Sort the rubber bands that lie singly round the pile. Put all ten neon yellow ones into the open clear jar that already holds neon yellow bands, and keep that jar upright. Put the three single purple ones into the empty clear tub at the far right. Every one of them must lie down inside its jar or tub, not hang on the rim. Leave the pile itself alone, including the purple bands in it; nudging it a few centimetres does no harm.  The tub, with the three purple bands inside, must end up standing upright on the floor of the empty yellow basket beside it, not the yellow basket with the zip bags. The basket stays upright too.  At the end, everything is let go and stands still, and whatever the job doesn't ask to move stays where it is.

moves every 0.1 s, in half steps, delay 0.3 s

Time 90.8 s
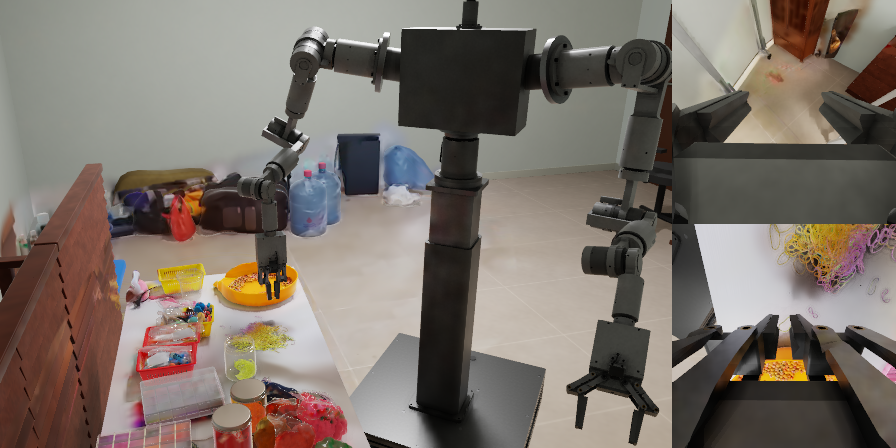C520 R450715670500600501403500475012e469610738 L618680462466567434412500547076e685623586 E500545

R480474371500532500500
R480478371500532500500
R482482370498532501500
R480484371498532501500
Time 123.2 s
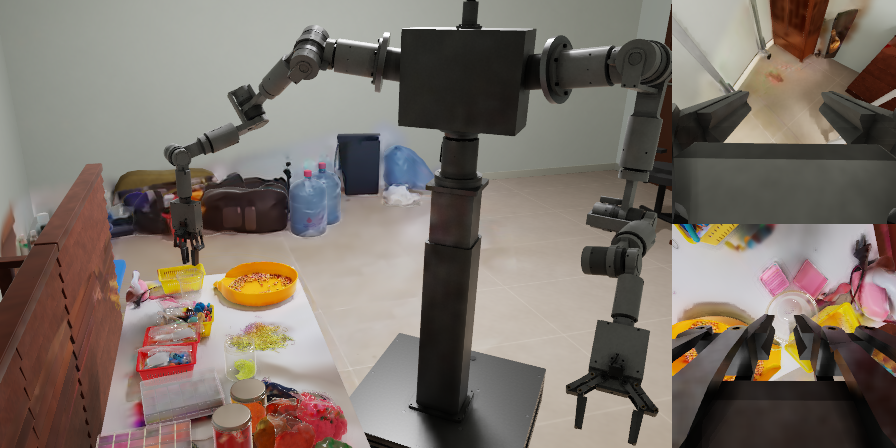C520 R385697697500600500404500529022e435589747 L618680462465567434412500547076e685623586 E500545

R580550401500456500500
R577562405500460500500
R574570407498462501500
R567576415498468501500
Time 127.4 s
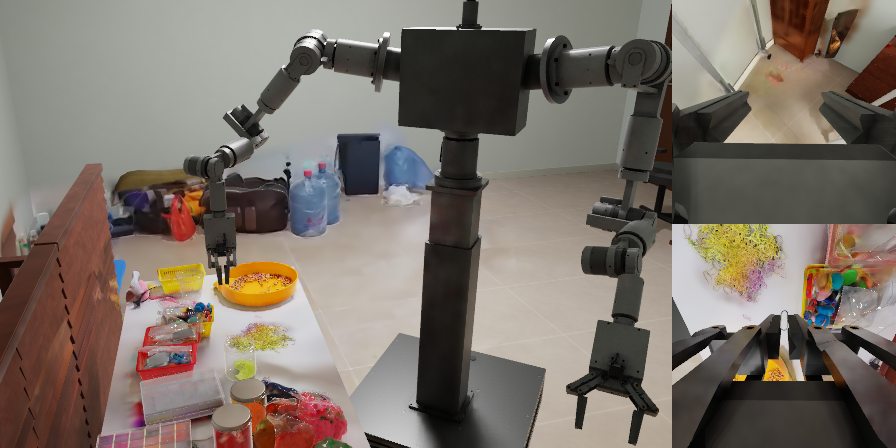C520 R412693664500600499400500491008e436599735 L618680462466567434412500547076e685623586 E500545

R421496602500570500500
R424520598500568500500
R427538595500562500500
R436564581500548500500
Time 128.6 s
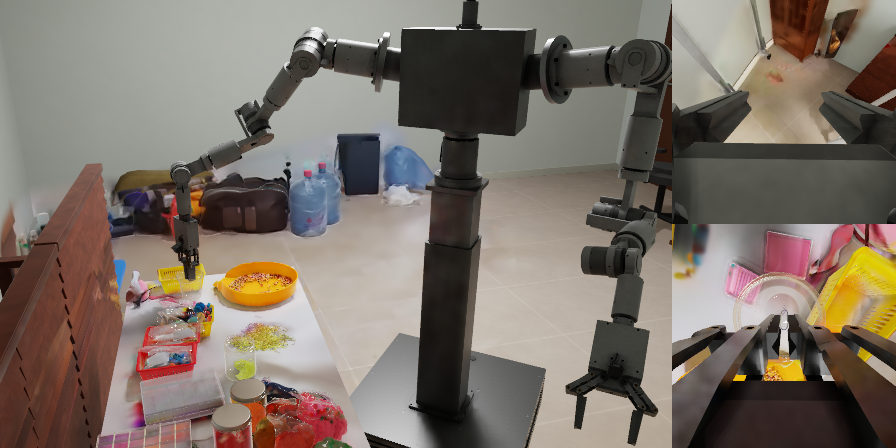C520 R378721706499600500433500574008e440600737 L618680462466567434412500547076e685623586 E500545

hold
hold
hold
R500496500500500500513
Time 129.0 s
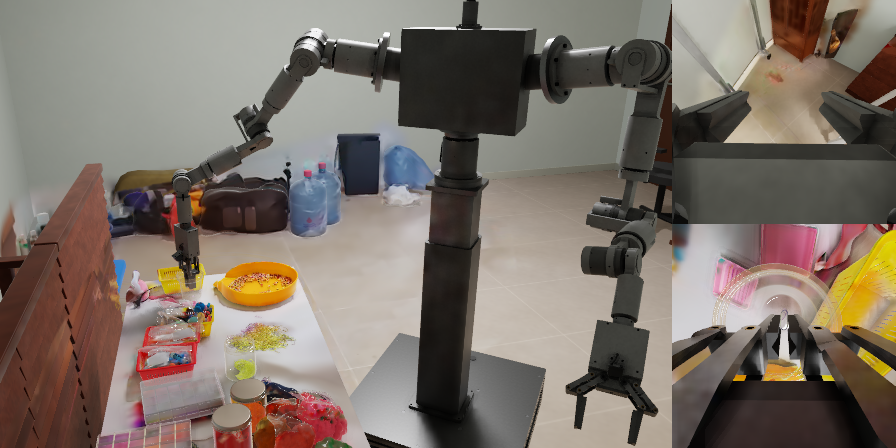C520 R378723706499600499433500574008e440601734 L618680462466567434412500547076e685623586 E500545

R500492500500502500513
R502474499500502500510
R502458499
R503426501
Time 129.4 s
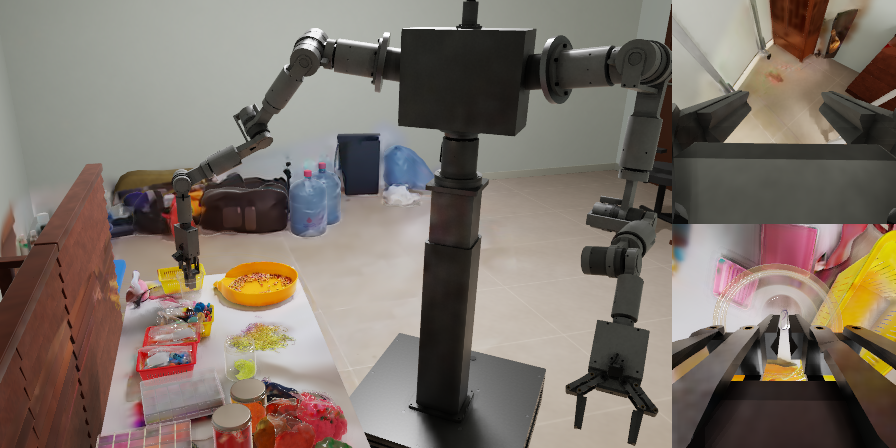C520 R378722705499600499434500575018e440600736 L618680462466567434412500547076e685623586 E500545

R503396501
R529400487502512499500
R555412472502526499500
R583454456500544500500
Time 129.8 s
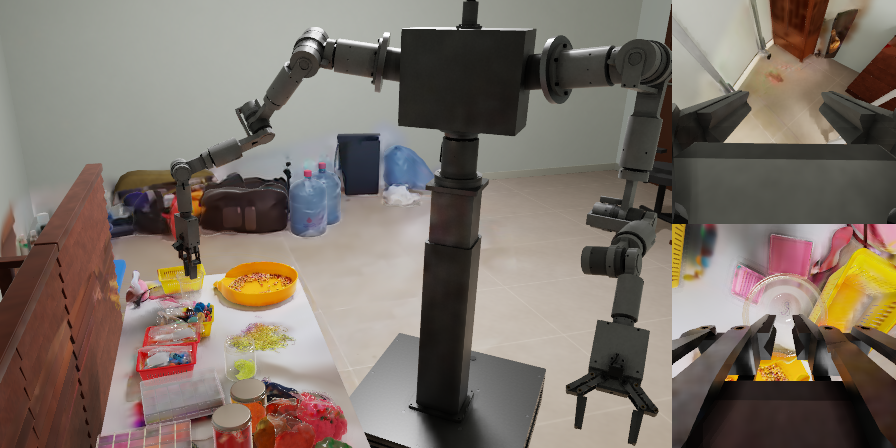C520 R380705705499600500436500577019e443597742 L618680462466567434412500547076e685623586 E500545

R603492446500560500500
R610522443499562498500
R604536441500562500500
R603548442500560500500
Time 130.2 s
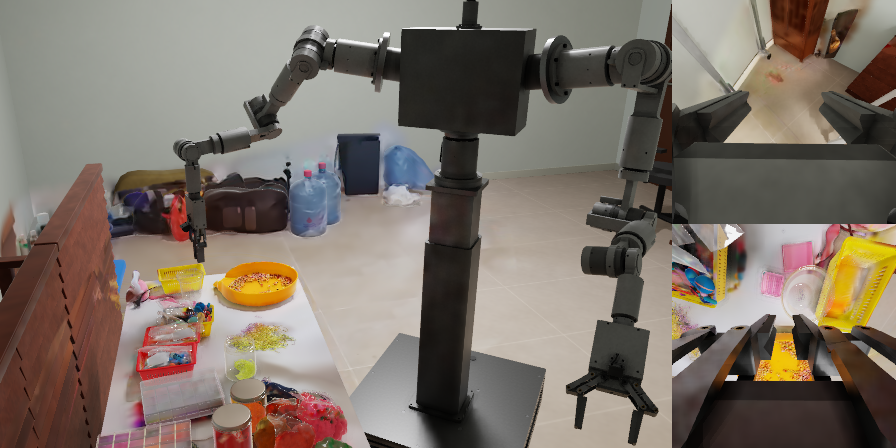C520 R395696696499600500464500593019e451599745 L618680462466567434412500547076e685623586 E500545

R601556442499556498500
R598564446499552498500
R594568446500550500500
R583572451500540500500
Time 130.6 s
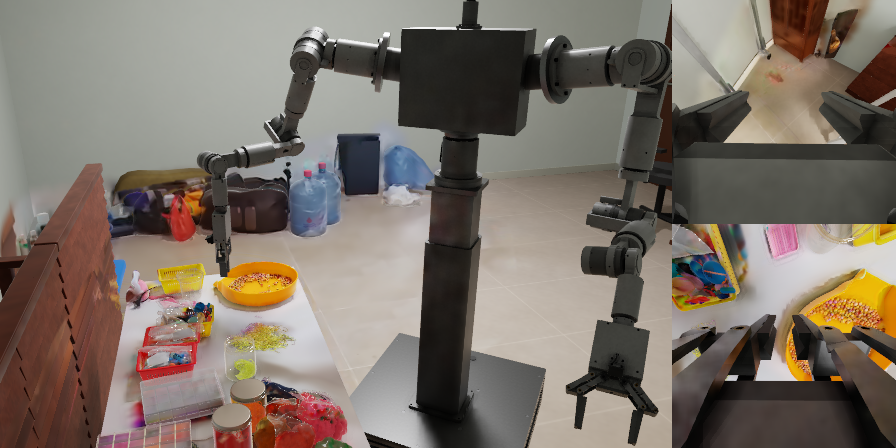C520 R417706684500600500512500599019e470610737 L618680462466567434412500547076e685623586 E500545

R574574456500528500500
R548566471500516500500
R528560484
R510542493
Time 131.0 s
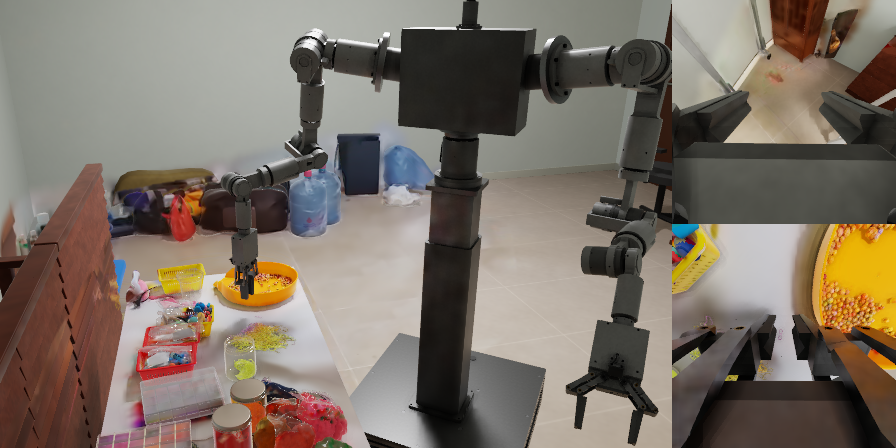C520 R436723673500600500543500590019e487617725 L618680462466567434412500547076e685623586 E500545

R503526496
R499512498
hold
hold
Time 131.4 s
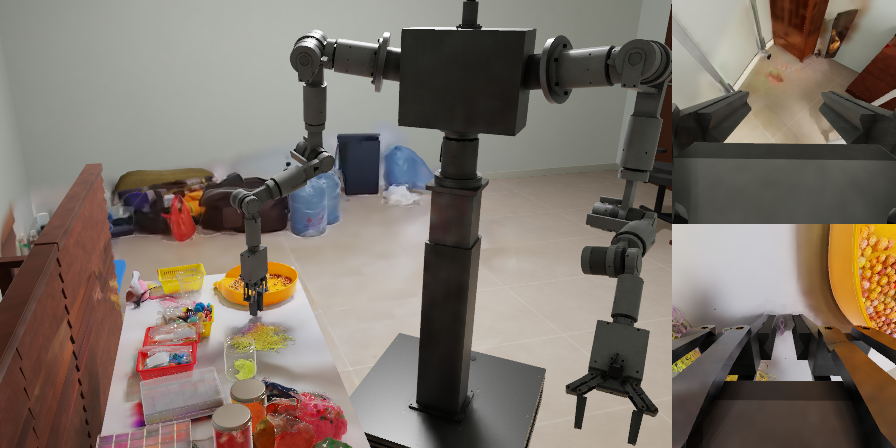C520 R438731672500600500544500590019e490618721 L618680462466567434412500547076e685623586 E500545

hold
R501502497
R503504492
R501506493
R501508497
R500506500
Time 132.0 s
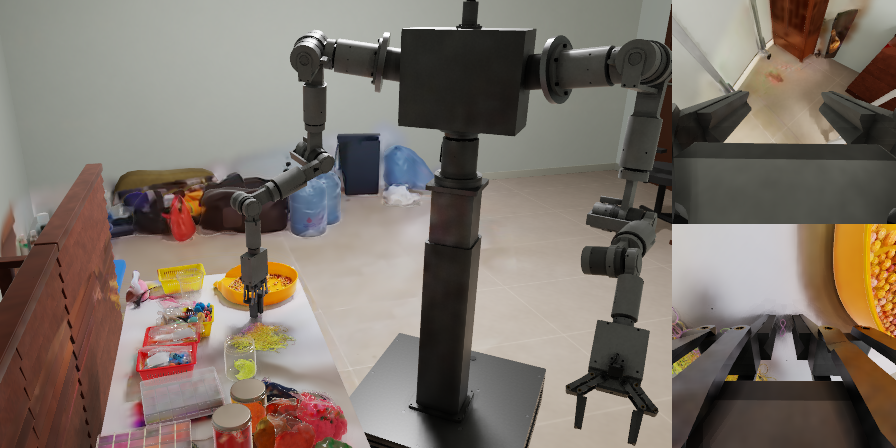C520 R438732671499600500544500590019e490619720 L618680462466567434412500547076e685623586 E500545

Re487500506
Re488498508
hold
hold
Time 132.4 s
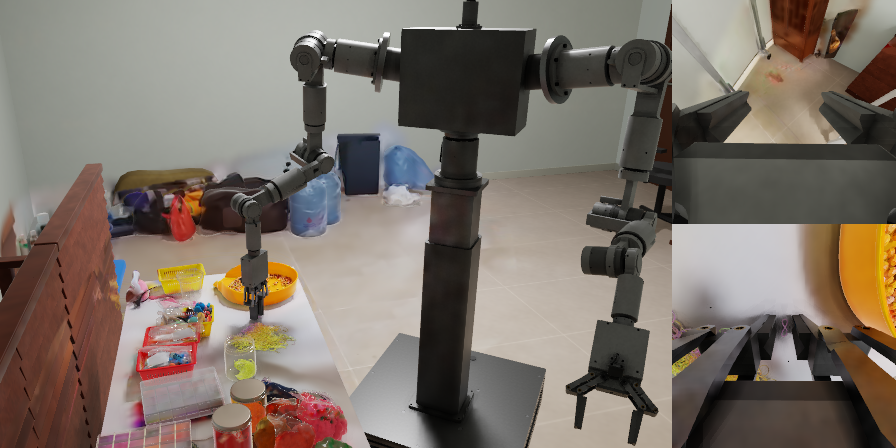C520 R439733670500600500544500590019e489619720 L618680462466567434412500547076e685623586 E500545

hold
R500502500
R500504500
hold
hold
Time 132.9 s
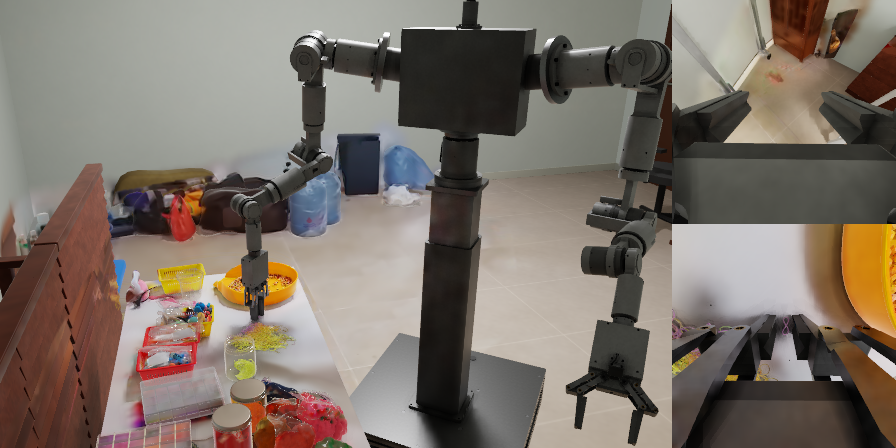C520 R438733670500600500544500590019e489619721 L618680462466567434412500547076e685623586 E500545

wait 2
R500500500500500500481
R500500500500500500481
R500502500500500500491
R500500500500500500495
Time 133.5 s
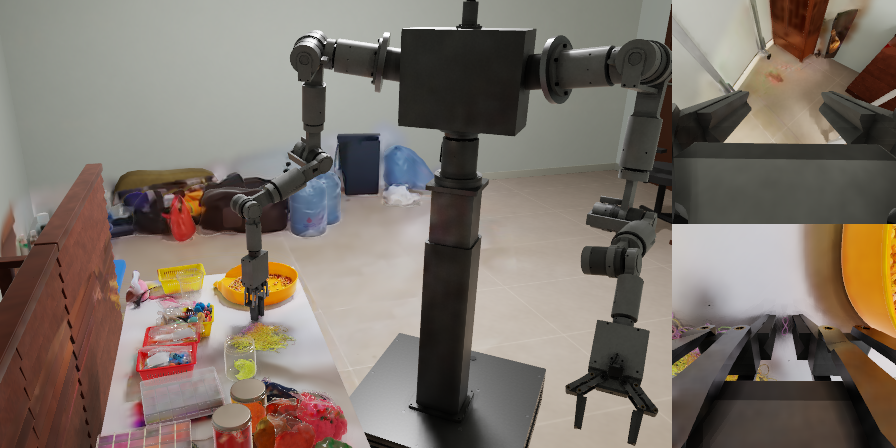C520 R438733670500600500544500590008e489619721 L618680462465567434412500547076e685623586 E500545

R500500500500500500495
R500500500500500500495
R500498500
R500494500
R500474500
R500456500
R500422500
R500394500
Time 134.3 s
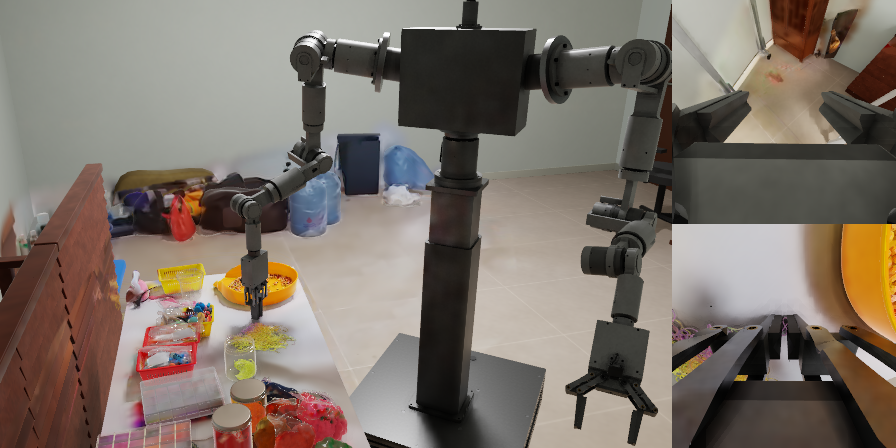C520 R438729670499600500544500590006e489618722 L618680462465567434412500547076e685623586 E500545

R488384508500498500495
R475382517500496500495
R446400534500490500495
R421420549500484500495
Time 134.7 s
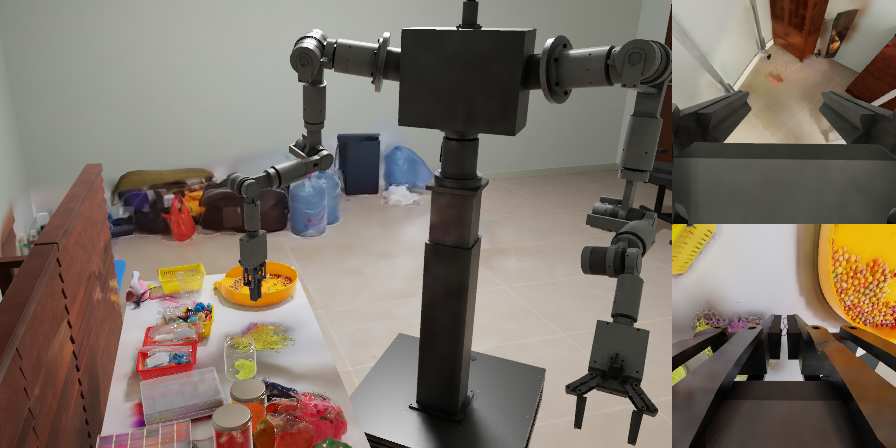C520 R438710671500600500543500590006e487617726 L618680462465567434412500547076e685623586 E500545

R404454558500482500495
R392482561500478500495
R389504565500478500495
R391520564500480500495
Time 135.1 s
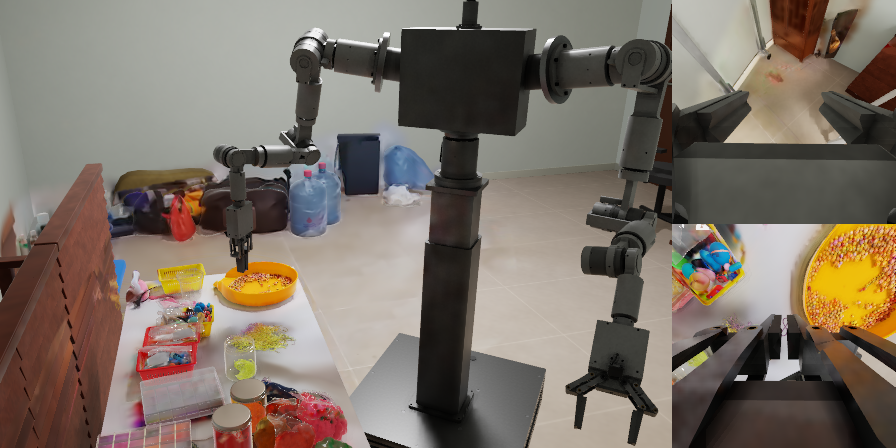C520 R419693682500600499530500595006e472612734 L618680462466567434412500547076e685623586 E500545

R395532562501482502495
R398538560501482502495
R408542553500484500495
R418542546500488500495
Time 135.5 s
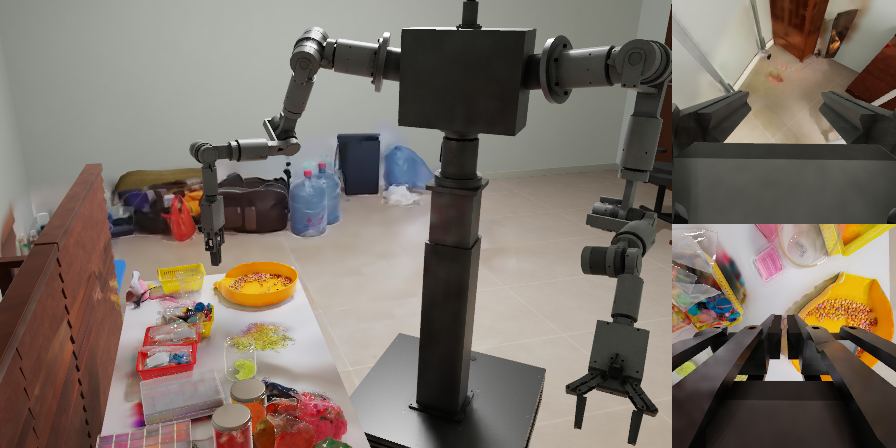C520 R399697694500600500516500599006e459607739 L618680462466567434412500547076e685623586 E500545

R438534533500494500495
R454528523
R477538512
R492548502
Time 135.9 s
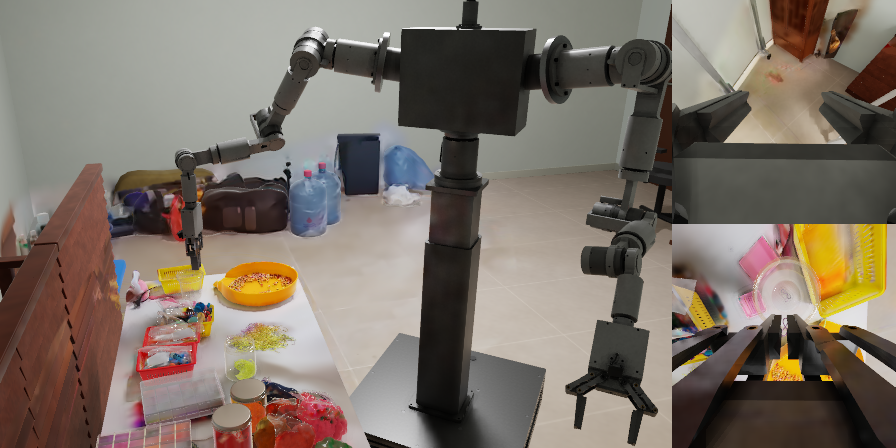C520 R382706705500600501507499600006e448604737 L618680462465567434412500547076e685623586 E500545

R496556497
R499564498
R499546498
R501526497
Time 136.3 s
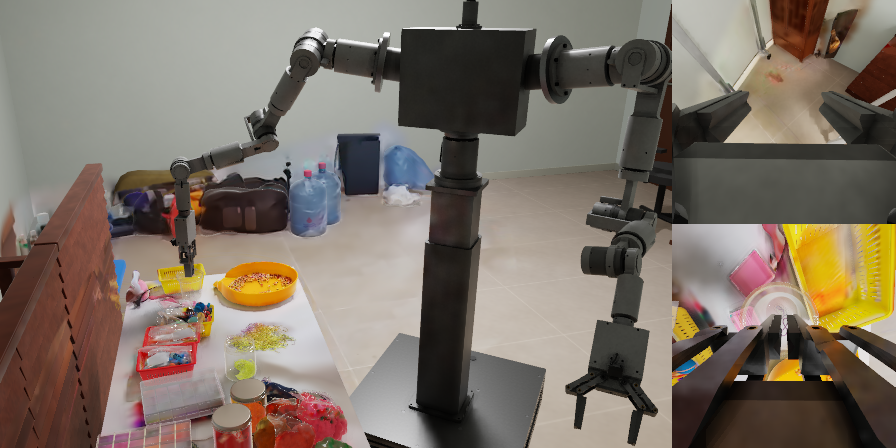C520 R378716706500600500507500600006e444604733 L618680462465567434412500547076e685623586 E500545

R501512497
hold
hold
hold
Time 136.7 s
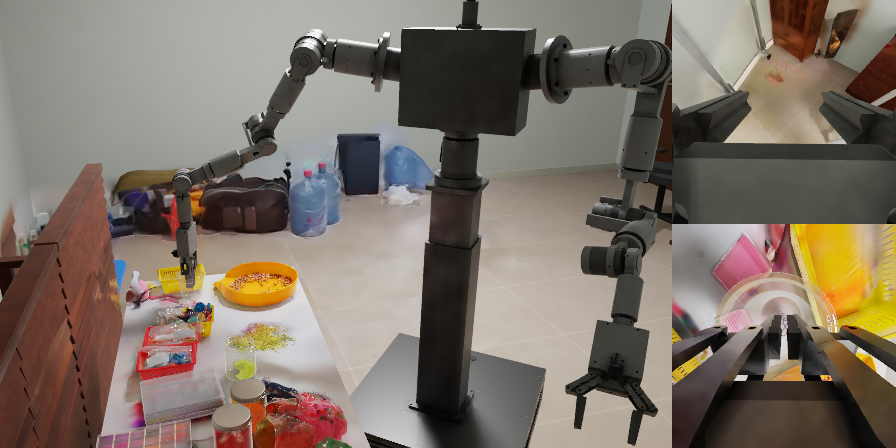C520 R378723706500600500507500600006e444606729 L618680462465567434412500547076e685623586 E500545

R498496501500498500520
R500492500500498500520
R500474500500500500517
R500456500
R502430499
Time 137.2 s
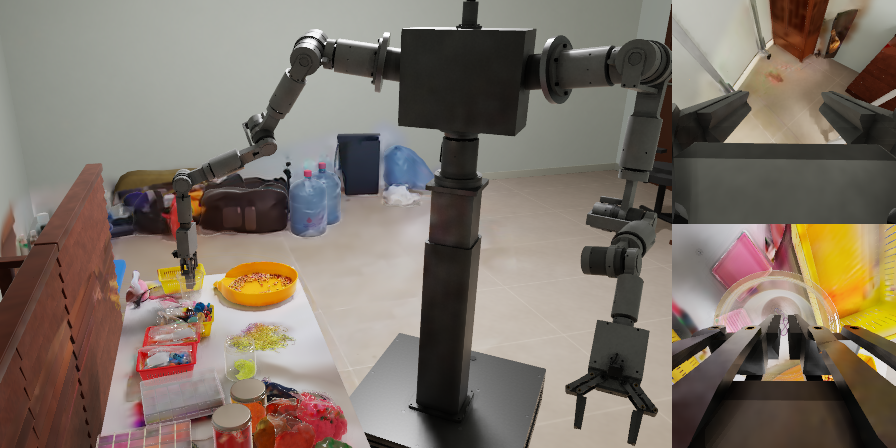C520 R378723706500600500506500600021e444605730 L618680462465567434412500547076e685623586 E500545

R502410499
R508432485519478502500
R514458466536460504500
R513492451539452507500
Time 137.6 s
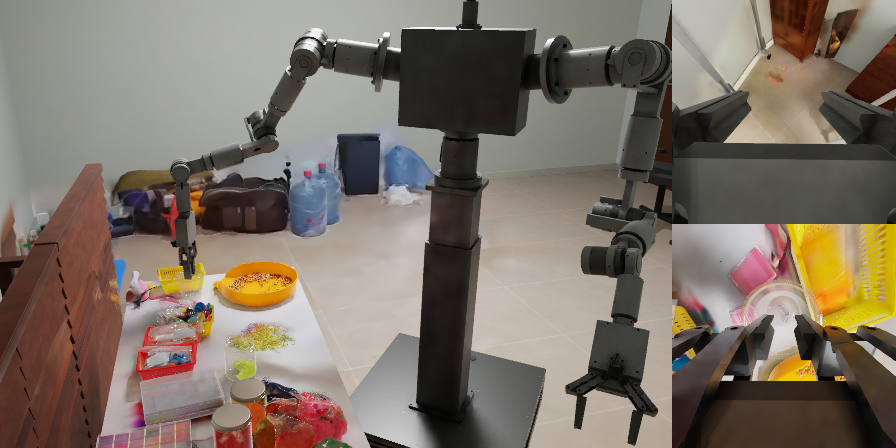C520 R379707706500600503503497600024e443604733 L618680462465567435412500547076e685623586 E500545

R512522449541450506500
R508524462526470503500
R503518479510488502500
R501510493
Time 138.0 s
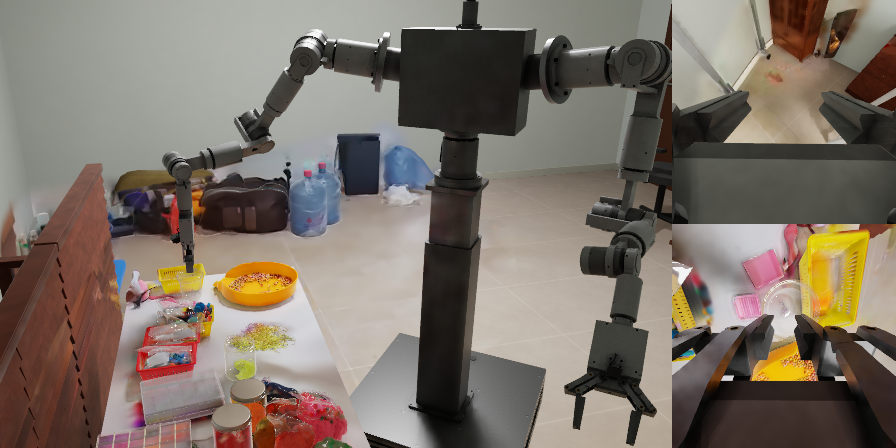C520 R382706698491596528474471592024e441605728 L617680462465567435412500547076e685623586 E500545

hold
hold
hold
R500506504
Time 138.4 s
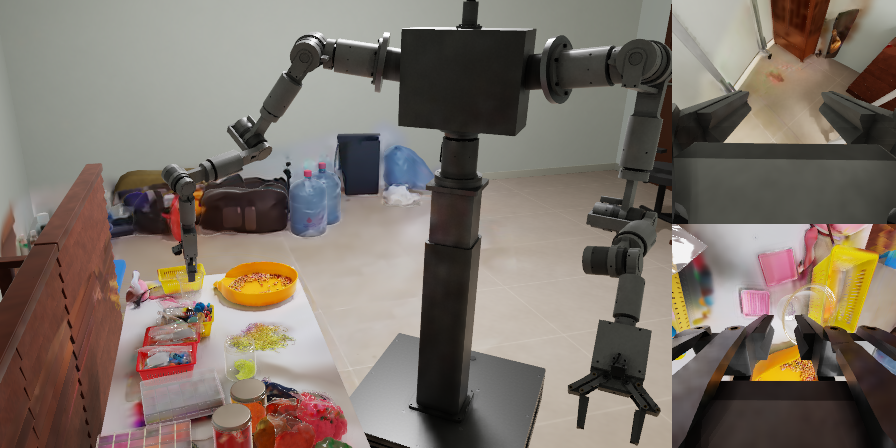C520 R382708693489594531469467589024e440607721 L619680462466567434411500546076e686623587 E500545

R502512508
R500522509
R498532510
R498528510
R497520508
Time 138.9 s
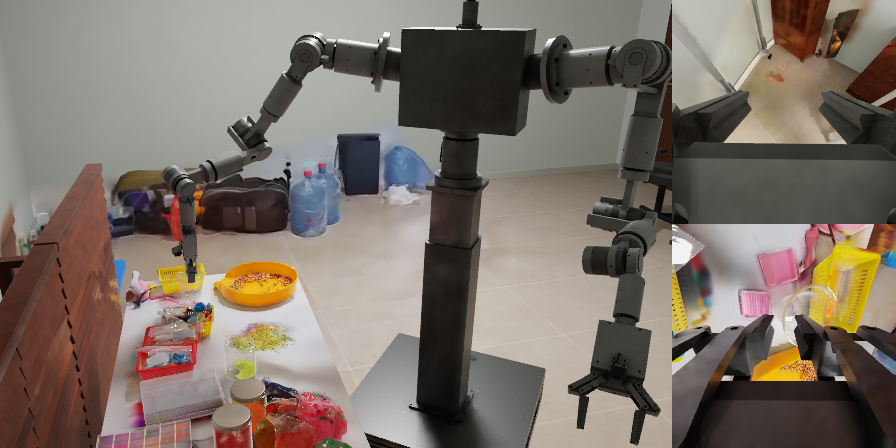C520 R382711694489594531469467589024e440608721 L619680462466567434411500546076e686623587 E500545

R498512505
R499508503
R500504500
hold
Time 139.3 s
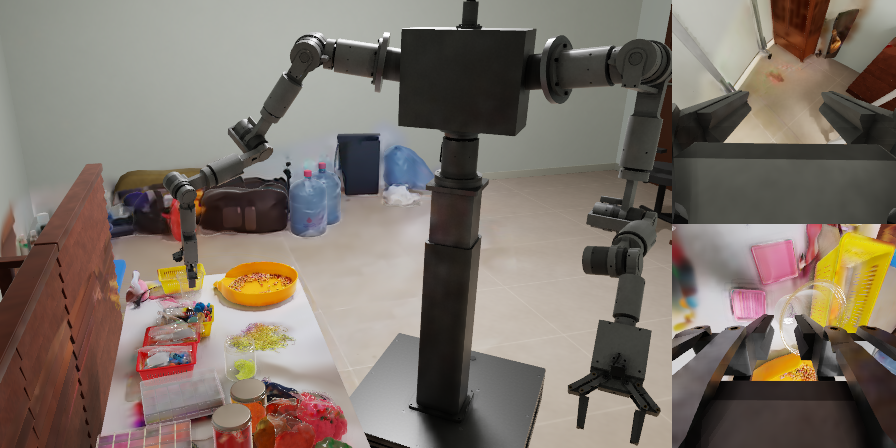C520 R381716696489594531469467589024e440608720 L619680462466567434411500546076e686623587 E500545

hold
hold
R500500500500500500476
R500500500500500500476
R501500502500500500488
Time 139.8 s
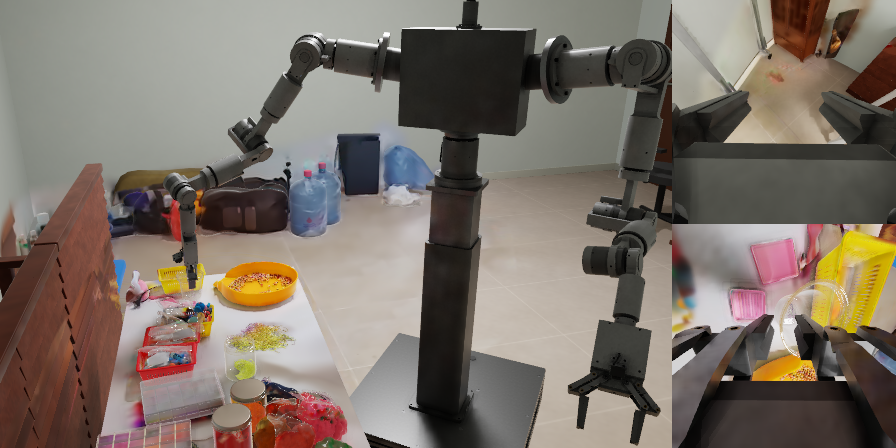C520 R381716696489594531469467589018e440608720 L619680462466567434411500546076e686623587 E500545

hold
hold
hold
hold
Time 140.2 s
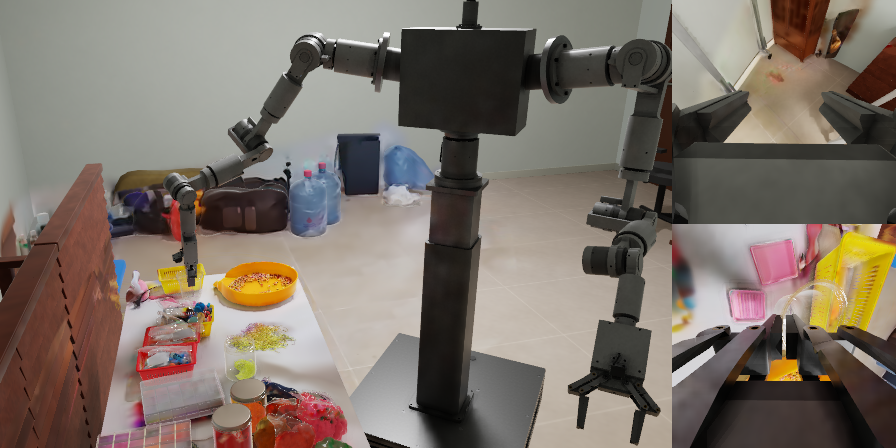C520 R381716696488594532469466589003e440608720 L619680462466567434411500546076e686623587 E500545

hold
R500496500
R500492500
R501476502
R501460502
R501436502
R499418503
R492422511
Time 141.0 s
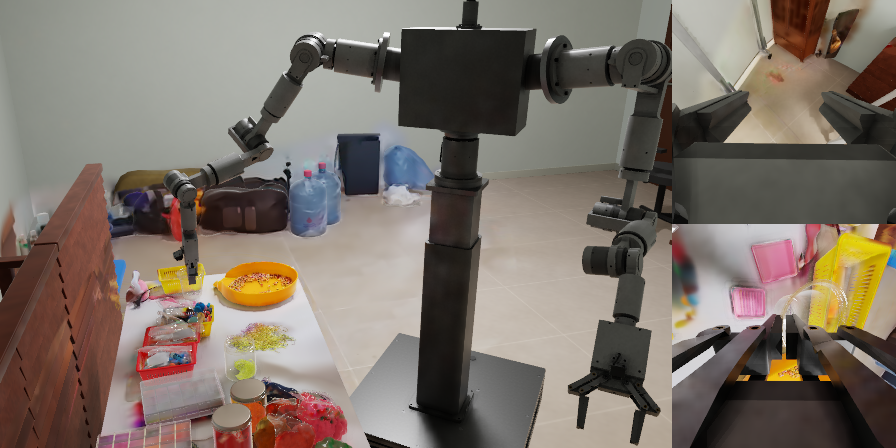C520 R382712696489594532468466589003e440607722 L619680462466567434411500546076e686623587 E500545

R489430519
R474460546
R460486571
R459504574
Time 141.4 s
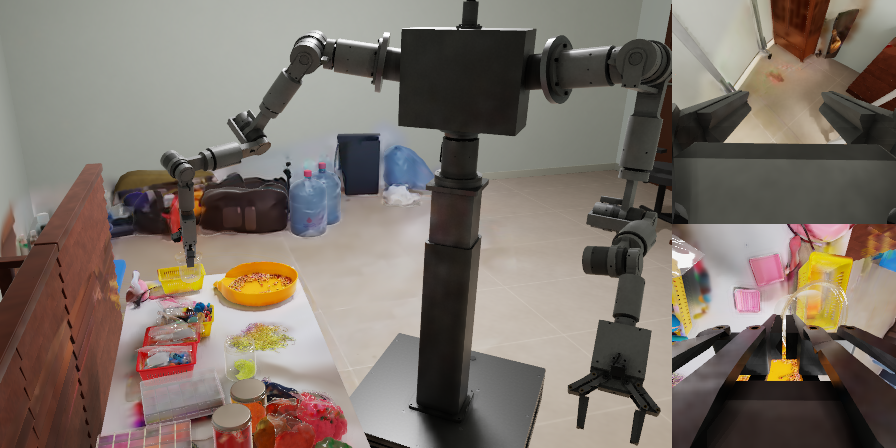C520 R381695698489594532469467589003e438603728 L619680462466567434411500546076e686623587 E500545

R461516566
R469520551
R477520538
R487516522
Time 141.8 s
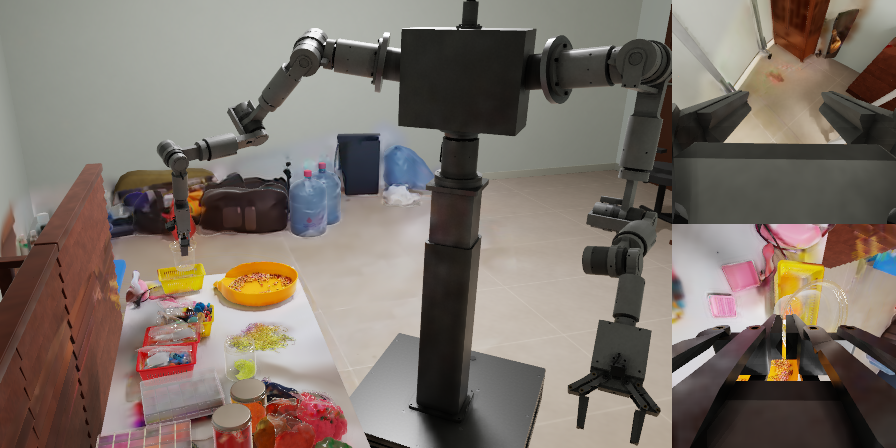C520 R372695712489594532468466589003e436598734 L619680462466567434411500546076e686623586 E500545

R493512513
R496508504
R500502500
hold
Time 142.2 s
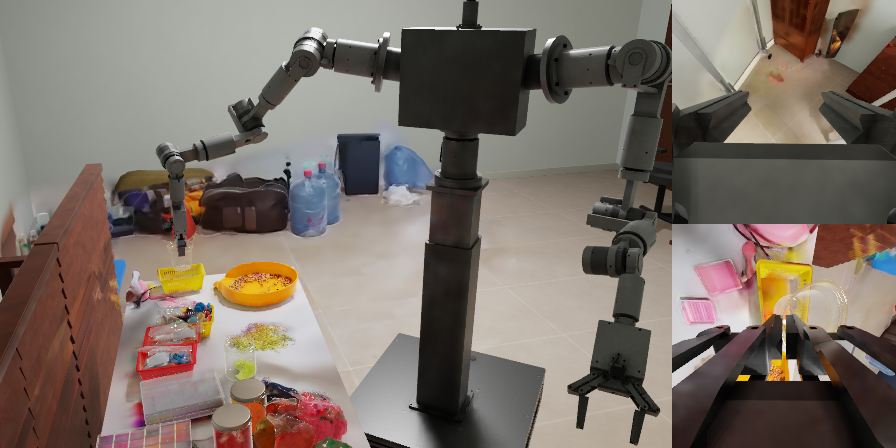C520 R369698718489594532469466589003e435597736 L619680462466567434411500546076e686623586 E500545

hold
R500520500
R500538500
R499550498
R499560498
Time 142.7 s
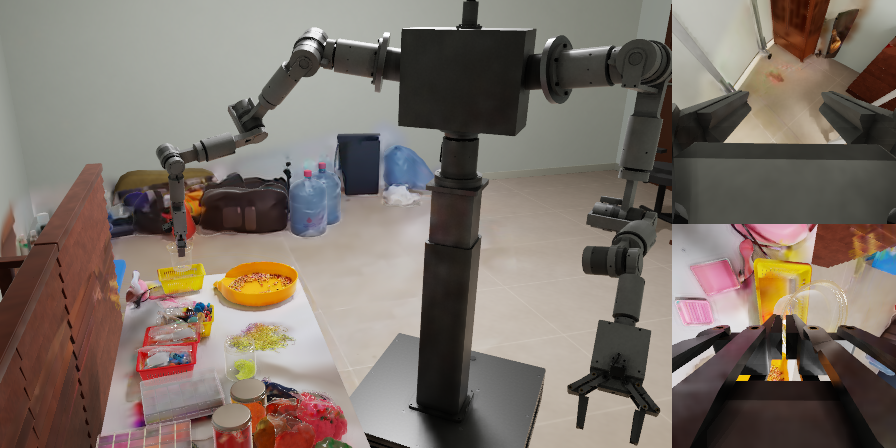C520 R368701718489594532469467589003e435598734 L619680462466567434411500546076e686623586 E500545

R501552497
R501540497
R499526498
R501516497
